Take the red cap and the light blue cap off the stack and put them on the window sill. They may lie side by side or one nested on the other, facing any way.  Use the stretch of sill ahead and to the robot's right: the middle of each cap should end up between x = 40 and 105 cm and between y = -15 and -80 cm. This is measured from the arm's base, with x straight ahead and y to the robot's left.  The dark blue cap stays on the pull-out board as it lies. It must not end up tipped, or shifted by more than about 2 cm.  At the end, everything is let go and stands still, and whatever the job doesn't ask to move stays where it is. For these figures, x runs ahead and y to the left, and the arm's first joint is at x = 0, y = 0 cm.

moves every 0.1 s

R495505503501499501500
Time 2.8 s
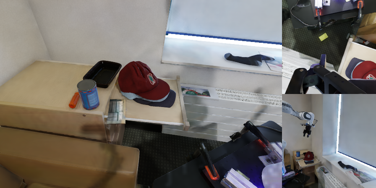C541 R583511361500596471403494478086e609441265

R489510506502497501500
R478519512504494502500
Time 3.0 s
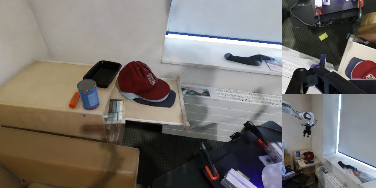C541 R582512362501596472403494476086e609441265

R469527517505492503500
R458538522507489505500
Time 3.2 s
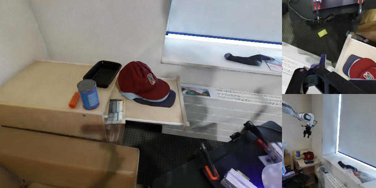C541 R579514364501596474404493474086e609441266

R451545525508487505500
R445552529509485506500
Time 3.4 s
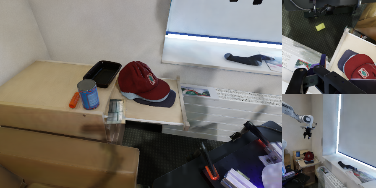C541 R570521369500598479406492466086e608440270

R440556531510484507500
R437558533511483507500
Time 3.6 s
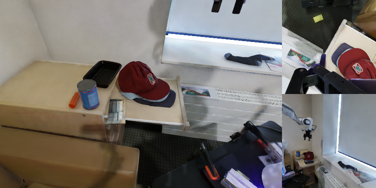C541 R561529374498599484410492458086e605439274

R437559534511483507500
R437559534511483507500
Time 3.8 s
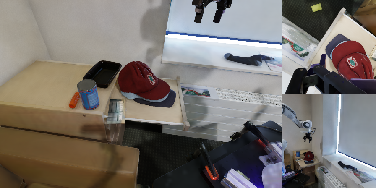C541 R554536378497599488413492452086e603439278

R437558534511483507500
R437558535511483508500
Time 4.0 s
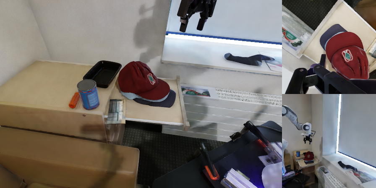C541 R542547384494600495419492442086e598440286

R437557536511483508500
R437557536511482507500
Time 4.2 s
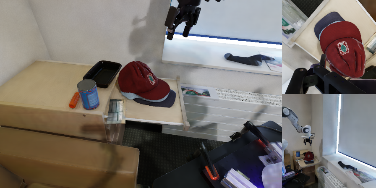C541 R532555389490600500424493435086e593441292

R436557538511482507500
R435556539511482507500
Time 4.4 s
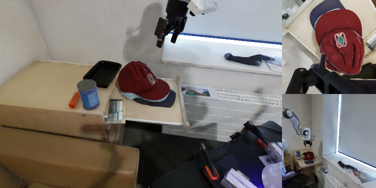C541 R523564393487599505431494428086e587443299

R434556541511483507500
R438552540510484506500
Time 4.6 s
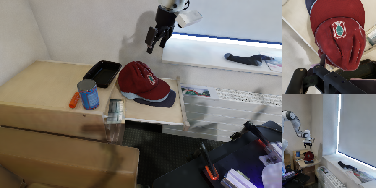C541 R516570397484598508436496424086e583446305

R442548538509485506500
R450540533508488506500
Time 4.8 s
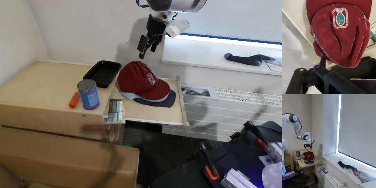C541 R506579402480597512443498418086e576452313

R457533530507489505500
R467523524505492504500
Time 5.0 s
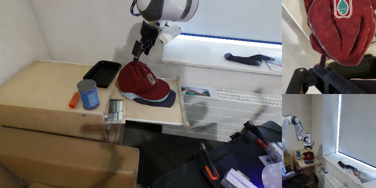C541 R500585405478597514447500415086e572456318

R475516519504494504500
R484507514503496503500
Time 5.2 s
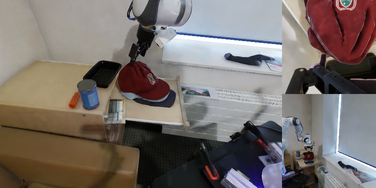C541 R497587407476596515450501414086e570459321

R491502510502498503500
R496499507
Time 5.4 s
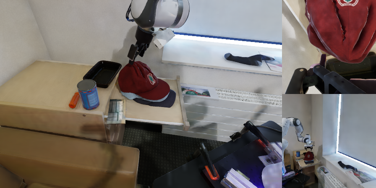C541 R496588408476596515450501413086e569460322

R498497505
R498497504
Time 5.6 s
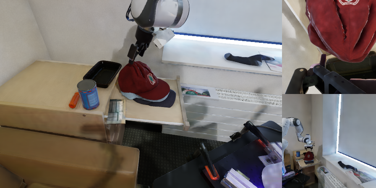C541 R496588409475596515450501413086e569460322

R498498503
R499499502
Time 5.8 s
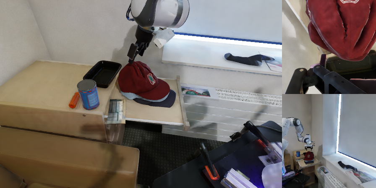C541 R495587409475595515451501413086e569460322

hold
hold
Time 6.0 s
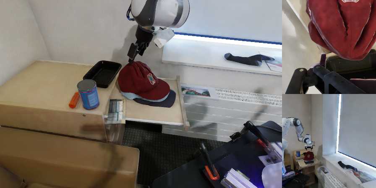C541 R495587410474595516451501413086e570460323

hold
hold
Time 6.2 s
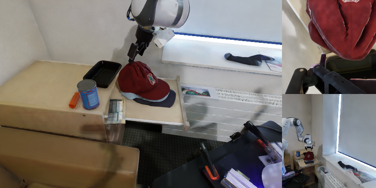C541 R495587410474595516451501413086e570460323

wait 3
R496502501
R492505502
R490509503
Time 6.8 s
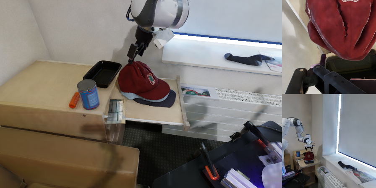C541 R495588410474595515451501413086e569461323

R489513504501501500500
R491514504
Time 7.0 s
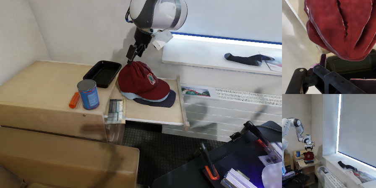C541 R494590410473595516451501413086e569462324

R493513503
R495508502
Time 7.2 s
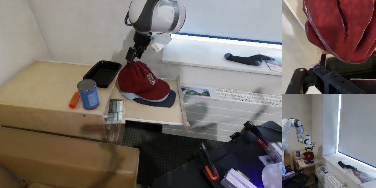C541 R493592410473595516451501413086e568463325

R496503502
R496500502500501499460
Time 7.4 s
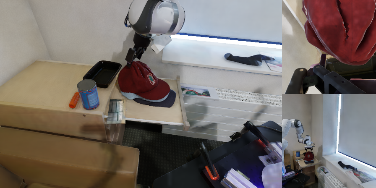C541 R493593410473595516451501413084e567463325

R497499501500501499460
R497499501500501499460
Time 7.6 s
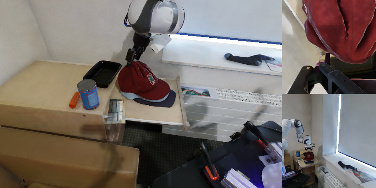C541 R492592410473595516451501413068e567464325

R499500500500501499460
R500501500500501499460
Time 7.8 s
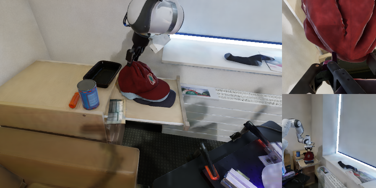C541 R492592410473595516451501413053e567464325

R502501501500501499460
R502501501500500499460
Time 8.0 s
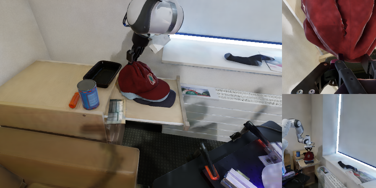C541 R492592410473595517450501413028e567464325

R502500501500500499468
R501500500500500499478
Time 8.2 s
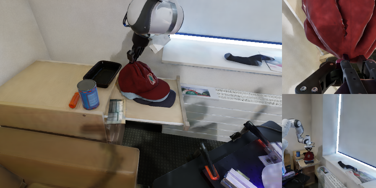C541 R492592411474595517450502413017e566464325

R501500500500500499483
R501500499500500500483
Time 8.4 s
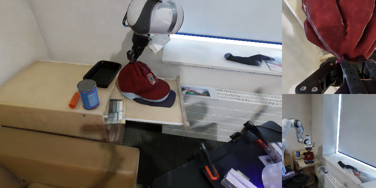C541 R492592411474595517450502413017e566464325

R501500500499500500483
hold
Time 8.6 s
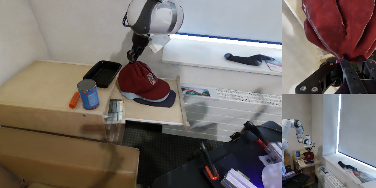C541 R492592411474595517450502413017e566464325

hold
hold
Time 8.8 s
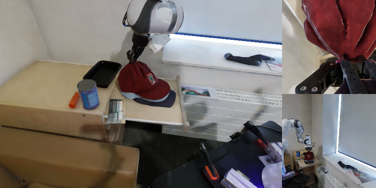C541 R492592411474595517450502413017e566464325

hold
R500495500
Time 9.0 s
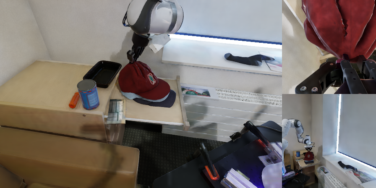C541 R492592411474595516450502413017e566464325

R499491501
R497483502
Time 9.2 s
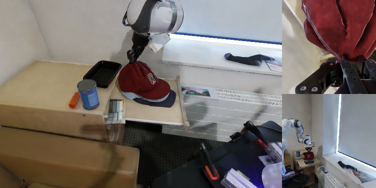C541 R492592411474595516450501413017e566464325

R495476502
R495469501
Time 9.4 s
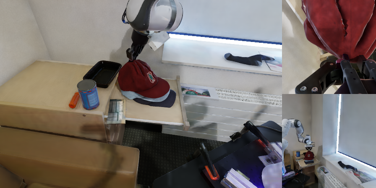C541 R491590412474595516450501413017e567463325

R496464500
R498465498
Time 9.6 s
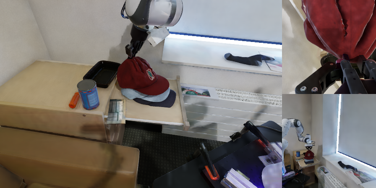C541 R490586413474595516450501413017e567462324

R500469496
R501478495
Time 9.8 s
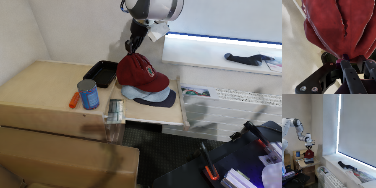C541 R490583413474595516450501413017e568461323

R502486495
R502491495
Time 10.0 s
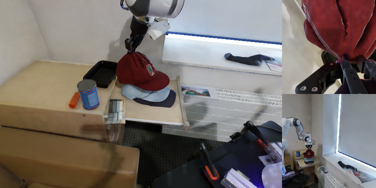C541 R490581413474595516450500413017e568460322

R502493495
R502493495
R501493495
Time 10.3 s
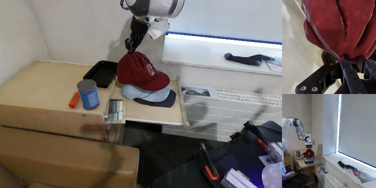C541 R490581413474595516450501413017e569460322

R501494495
R502495495
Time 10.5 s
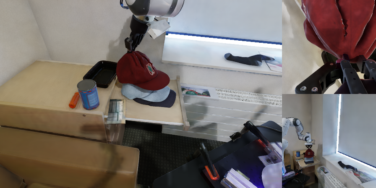C541 R489580413474595516450501413017e569460322

R502497495
R503499496
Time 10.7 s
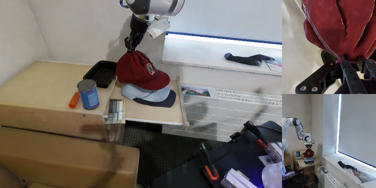C541 R490579412474595516450501413017e569459321

R502500498
hold
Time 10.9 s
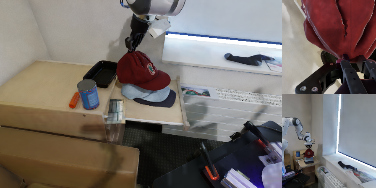C541 R490579411474595516450501413017e569459320

hold
hold
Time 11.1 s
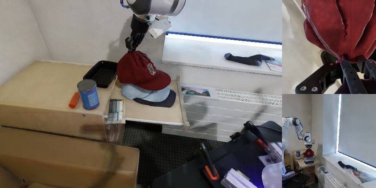C541 R490579411474595516450501413017e569459320

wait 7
R499493501
R499486501
R501473502
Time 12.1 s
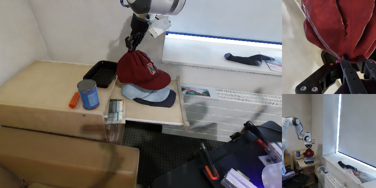C541 R490579411474595516450501413017e569459320

R503462501
R517453504500502500490
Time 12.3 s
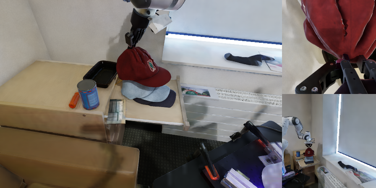C541 R490573412474595517450502413017e571457318

R530449507500505499490
R553460512500510499490
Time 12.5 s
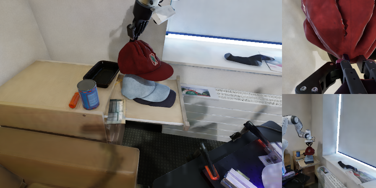C541 R493565414474595519448502415017e574454316

R572473514501515499490
R586488515501517499490
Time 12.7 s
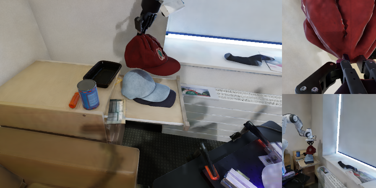C541 R504560418476595521441503419017e577451313

R592497514501518499490
R591499515502518500490
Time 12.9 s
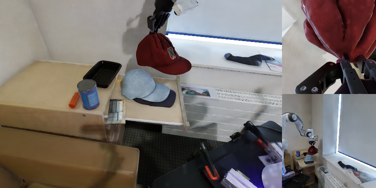C541 R514560421478595523436504424017e580449312

R588499516502518501490
R586498516503518501490
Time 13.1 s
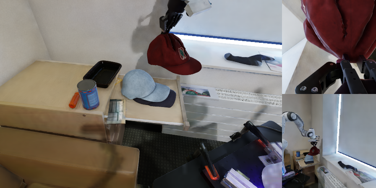C541 R532560425482595526427505432017e585448310

R585497517503519501490
R583497520503519501490
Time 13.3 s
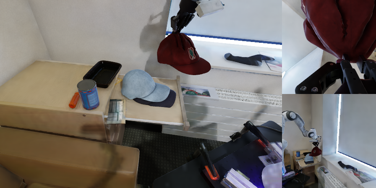C541 R542560428484594529422505438017e587447310

R582497523503519501490
R579497531503519501490
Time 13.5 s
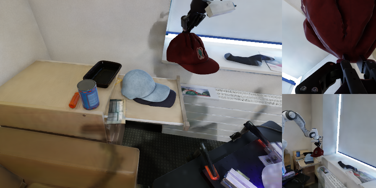C541 R558560432487594532415506448017e590446310

R577498538503519500490
R571500548504519500490
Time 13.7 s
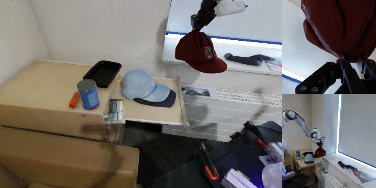C541 R570559436490594534410506457017e592447311

R567503559504519500490
R560507571504519500490
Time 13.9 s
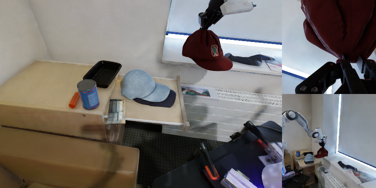C541 R581558443494593536406507467017e593448314

R556511579503519499490
R550513587503519500490
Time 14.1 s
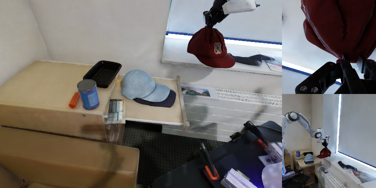C541 R590558452498592539403508477017e592451320

R545515591502519500490
R542516593502519500490
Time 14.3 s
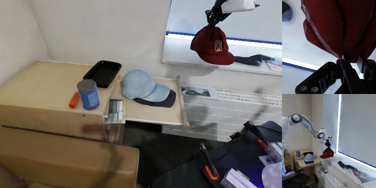C541 R596559460501592540402508484017e592455326

R541516595502519501490
R539518592502518501490
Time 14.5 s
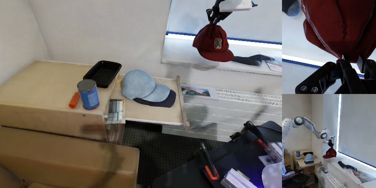C541 R603559472506591541401509495017e591462334

R537520590502517501490
R530531577501514501490
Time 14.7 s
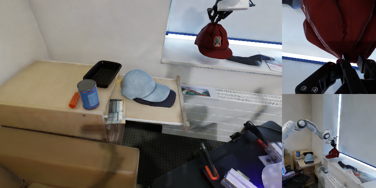C541 R611561485511591541401509506017e592473344

R522541565501511501490
R511548548501506501490
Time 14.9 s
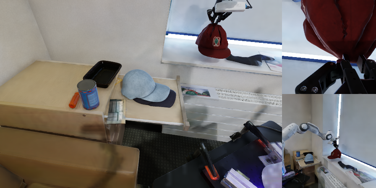C541 R615565493513591540401509513017e593483350

R504550534
R499541522
